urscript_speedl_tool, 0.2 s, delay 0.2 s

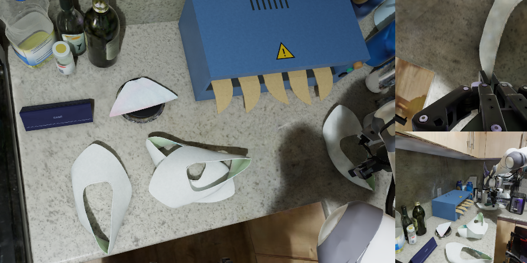R 655 893 179, -14 98 -12, 82 18 54, 6. Camera 953, 21 94 28, 98 -22 0

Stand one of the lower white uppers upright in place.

speedl(in_tool([-0.002, 0.001, -0.001, 0.03, 0.02, 0.00]), a=5)
rq_move(254)
